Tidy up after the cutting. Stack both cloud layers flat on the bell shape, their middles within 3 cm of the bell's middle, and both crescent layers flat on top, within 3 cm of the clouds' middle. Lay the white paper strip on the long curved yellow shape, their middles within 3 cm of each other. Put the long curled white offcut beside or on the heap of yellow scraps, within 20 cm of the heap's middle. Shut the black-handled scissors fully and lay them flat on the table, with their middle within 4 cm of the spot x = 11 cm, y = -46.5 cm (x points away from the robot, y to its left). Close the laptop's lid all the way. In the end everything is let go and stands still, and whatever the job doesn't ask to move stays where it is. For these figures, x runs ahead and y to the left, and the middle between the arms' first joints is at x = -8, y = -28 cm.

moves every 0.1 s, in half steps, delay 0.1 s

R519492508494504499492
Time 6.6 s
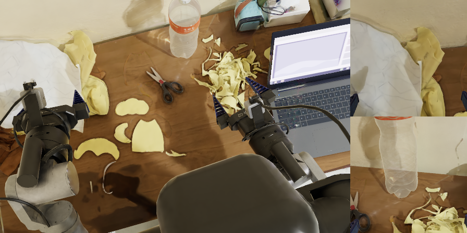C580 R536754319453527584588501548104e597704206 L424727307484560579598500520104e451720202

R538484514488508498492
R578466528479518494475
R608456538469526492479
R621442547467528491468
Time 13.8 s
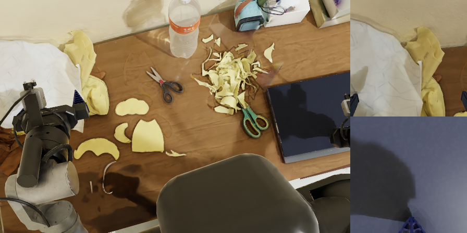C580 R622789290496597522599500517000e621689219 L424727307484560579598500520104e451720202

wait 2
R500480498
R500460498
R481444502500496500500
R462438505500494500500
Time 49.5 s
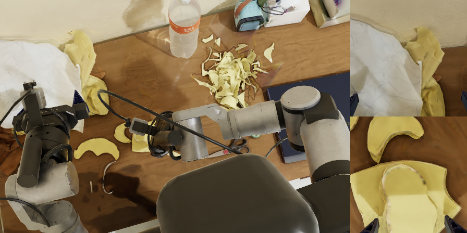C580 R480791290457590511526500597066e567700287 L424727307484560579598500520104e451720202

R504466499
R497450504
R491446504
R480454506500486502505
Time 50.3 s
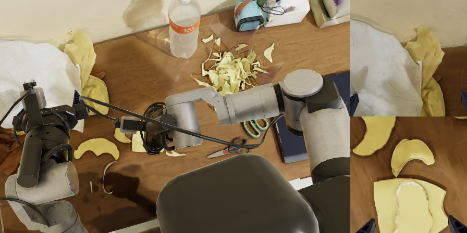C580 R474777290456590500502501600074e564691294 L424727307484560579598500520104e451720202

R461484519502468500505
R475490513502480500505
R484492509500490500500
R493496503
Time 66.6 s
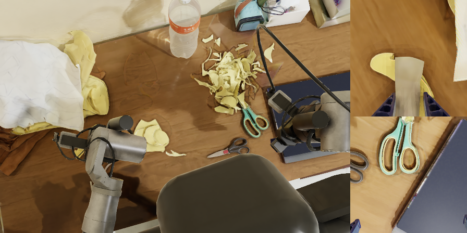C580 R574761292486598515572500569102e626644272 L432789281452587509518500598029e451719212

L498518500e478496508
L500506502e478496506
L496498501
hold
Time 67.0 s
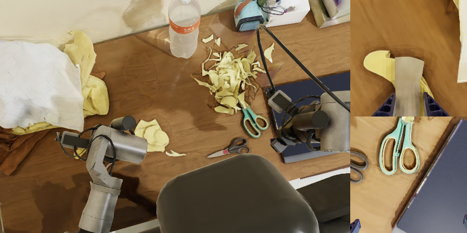C580 R574761292486598515572500569102e626644272 L432792281452587509518500598029e450719213

hold
L500500500500500500516
L500500500500500500516
L500500500500500500514
Le474494505
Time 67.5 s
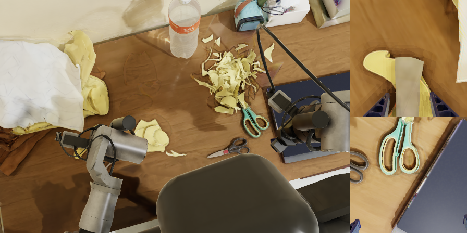C580 R574761292486598515572500569102e626644272 L432792281452587509518500598043e449719213

L502480498e468492506
L500458502
L507452497500502498500
L502452488
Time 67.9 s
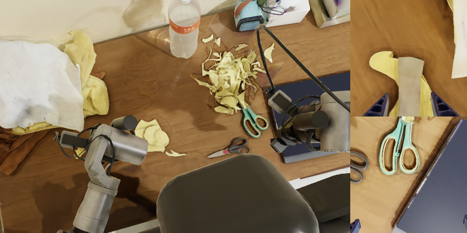C580 R574761292486598515572500569102e626644272 L432787280452587509519501598044e445718213

L501468486499518496500
L500484488497536493500
L498492481495548493500
L499492477494554491500
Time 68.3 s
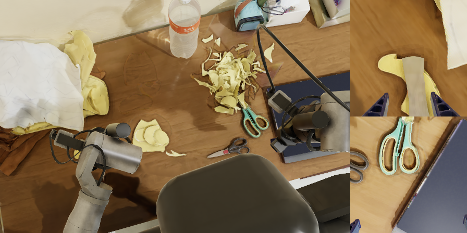C580 R574761292486598515572500569102e626644272 L432781278457589516537501593044e439717208

L500494471494554491500
L498494469494554491500
L500496469494554491500
L502496472494550491500
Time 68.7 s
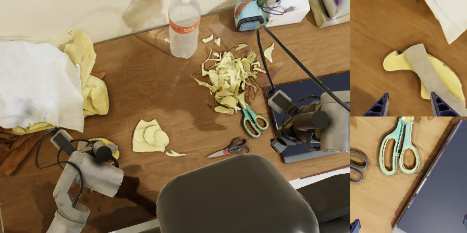C580 R574761292486598515572500569102e626644272 L432780273471592527571502570044e427711197

L503498474495540493500
L504498478497530495500
L520498461500534498500
L534496446504542501500
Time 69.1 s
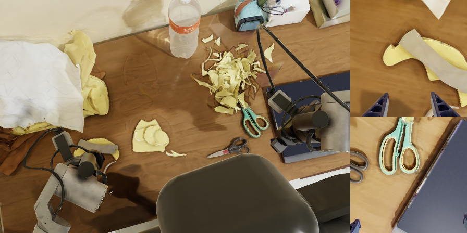C580 R574761292486598515572500569102e626644272 L432778270483593532589500546044e418703190

L551500429502548500494
L560498428504550499494
L556500434504544499494
L547502442500536498500e493466456
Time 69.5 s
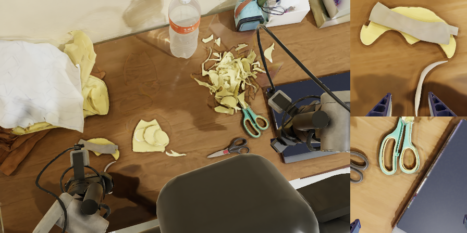C580 R574761292486598515572500569102e626644272 L441777259494591541599501513038e413695179

L533502460498522498500
L518502473500512498500
L509502484
L505504485
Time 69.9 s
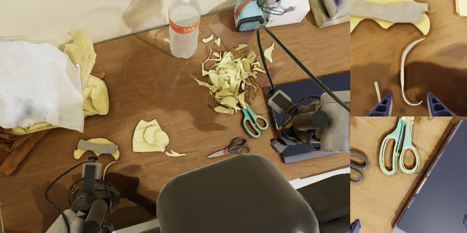C580 R574761292486598515572500569102e626644272 L446777253500590544600501497036e413691173

L504502491
L504504491
L504504493
L504504493
L501502494
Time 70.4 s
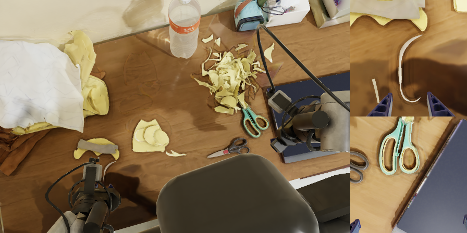C580 R574761292486598515572500569102e626644272 L447777252501590543600501496036e412690172

hold
hold
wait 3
L493516513500504500500
L487532526500508500500
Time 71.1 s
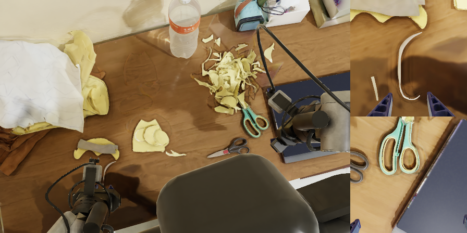C580 R574761292486598515572500569102e626644272 L447778252502591542600500495036e412691174

L481548535502510500500
L481556533504510501500
L486548518
L494536507
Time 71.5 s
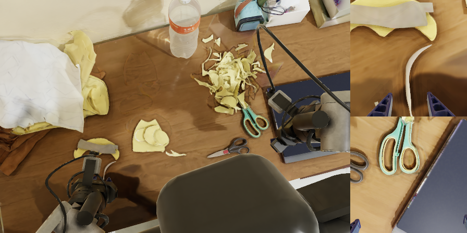C580 R574761292486598515572500569102e626644272 L444787258504590544599501490036e412693178

L500518502
L500506502
hold
hold
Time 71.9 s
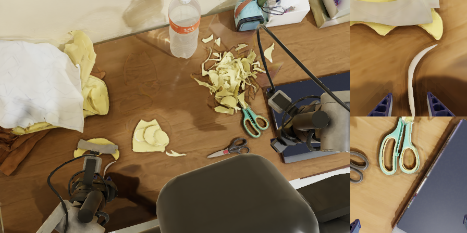C580 R574761292486598515572500569102e626644272 L443790258504590544599501490036e413695179

L502504502
L502508502
L500508500
L500508500
L500510500
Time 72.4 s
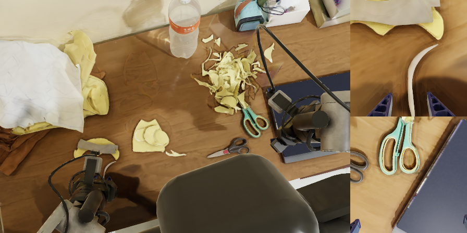C580 R574761292486598515572500569102e626644272 L443792258504590544599501489036e413695179

L500508500
L500506502
L500504502
L500504502
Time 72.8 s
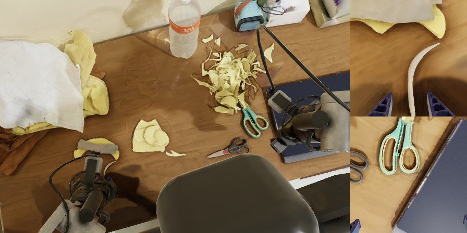C580 R574761292486598515572500569102e626644272 L443793258504590544599501489036e414696179

L500506500
L502506500
L502506500
L502504500
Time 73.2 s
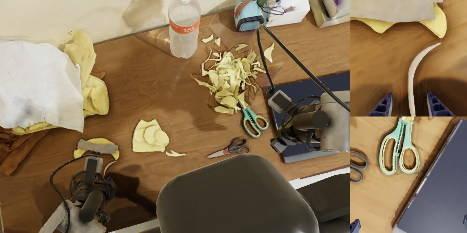C580 R574761292486598515572500569102e626644272 L443794258504590544599501489036e414696179

L500500500
L500500500
hold
hold
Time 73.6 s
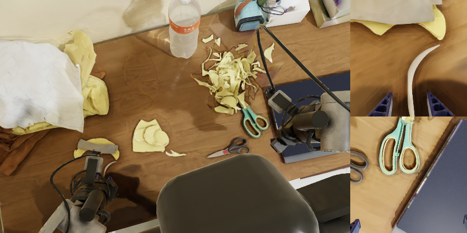C580 R574761292486598515572500569102e626644272 L444794259504590544599501489036e414697179

L500500500500500500464
L500500500500500500464
L500500500500500500479
hold
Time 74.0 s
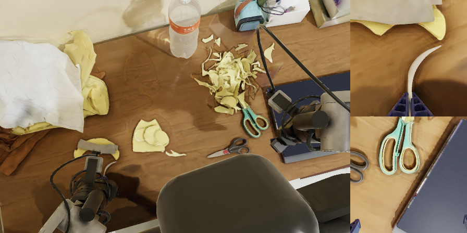C580 R574761292486598515572500569102e626644272 L444794259504590544599501489005e414696179

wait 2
L500480500
L500460500
L519448518
L538446534
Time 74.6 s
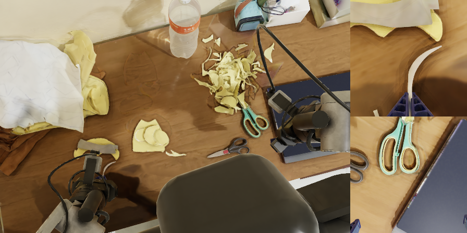C580 R574761292486598515572500569102e626644272 L444789258504590543599501489005e413695179

L530464531
L511486515
hold
hold
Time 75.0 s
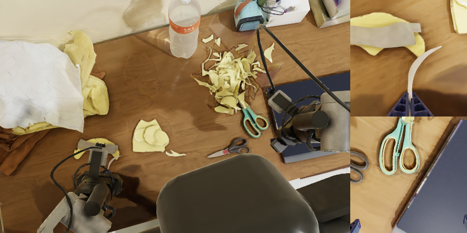C580 R574761292486598515572500569102e626644272 L448784263504590544599501489005e413697182

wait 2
L515498515500504500497
L529498528500506500497
L559496559502512500497
L582496580500518500497
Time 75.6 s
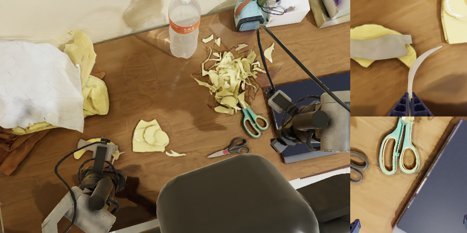C580 R574761292486598515572500569102e626644272 L453783267505590544599501486005e415700187

L595492595500522498497
L591494596500522500497
L593498596502522500497
L593500595502520500497e569528600
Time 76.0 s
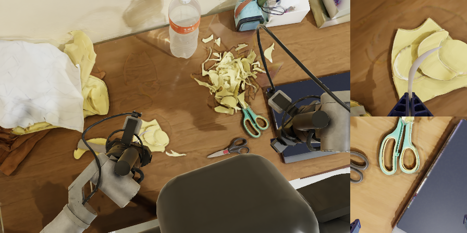C580 R574761292486598515572500569102e626644272 L472782286513590542596500471005e424709207

L591506592500520502497e578518600
L591506594500520502497
L587508593500520502497
L587512591500520500497
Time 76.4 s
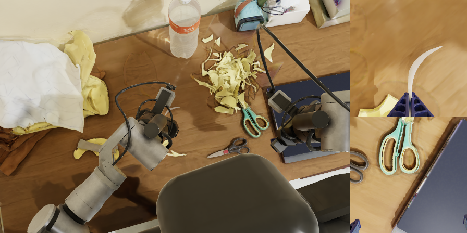C580 R574761292486598515572500569102e626644272 L492783305519590540590500457005e439711227

L570516578500516502497
L553520562500514502497
L529532539500508502497
L514540523e530478535
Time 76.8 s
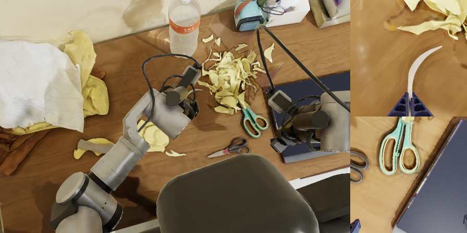C580 R574761292486598515572500569102e626644272 L507786319524589538584500446005e453707242

L503540507e516482524
L497530505
L498518500
L498506500
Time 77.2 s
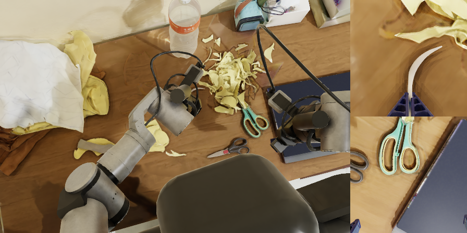C580 R574761292486598515572500569102e626644272 L508793321523590538584500446005e457704246

hold
hold
L500500500500502500516
L500500500500502500516
L498500502500500500512
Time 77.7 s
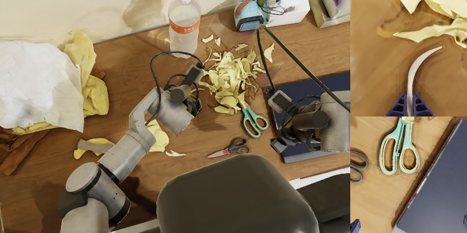C580 R574761292486598515572500569102e626644272 L508793321524590537584500446013e457704247

hold
L498478500e475486511
L497458495e462482515
L488430471502504502521
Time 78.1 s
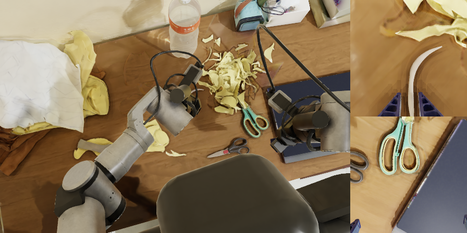C580 R574761292486598515572500569102e626644272 L507790321523590537585500447019e454703247

L483412441500502500521
L477416414500502498540
L474426397501502496536
L475444403500502498540
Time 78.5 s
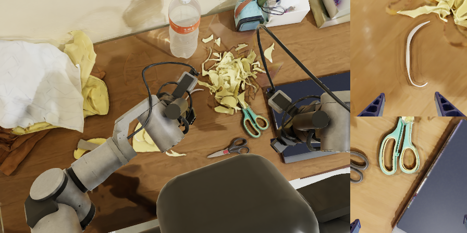C580 R574761292486598515572500569102e626644272 L502775308522590537585501447060e439702242

L483454421500504498528
L490470447500502498523
L493482466500500500511
L497492483500502500505
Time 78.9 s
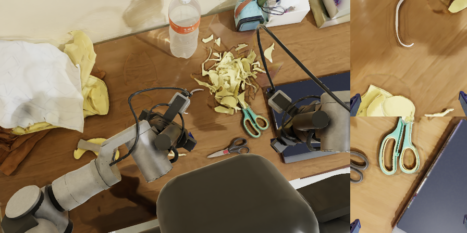C580 R574761292486598515572500569102e626644272 L498767294523590537584500447101e428702235

L499498494
hold
hold
hold
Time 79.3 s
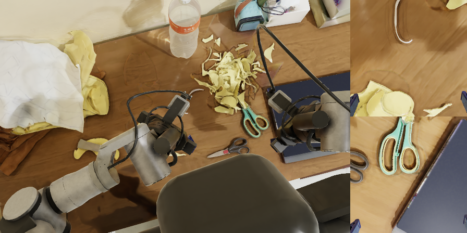C580 R574761292486598515572500569102e626644272 L497766293524590537584500446103e427702234

hold
hold
hold
hold
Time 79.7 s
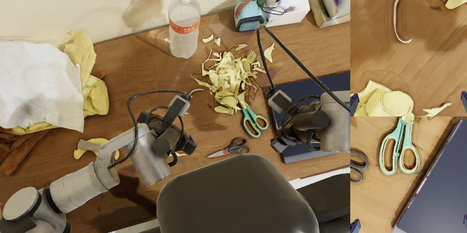C580 R574761292486598515572500569102e626644272 L497766293524590537584500446103e427702234

hold
hold
hold
hold
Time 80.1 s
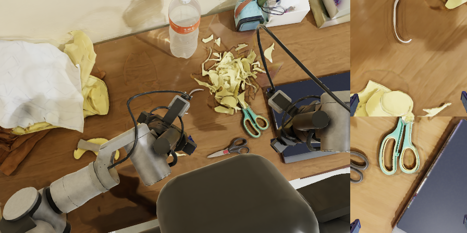C580 R574761292486598515572500569102e626644272 L497766293524590537584500446103e427702234

hold
hold
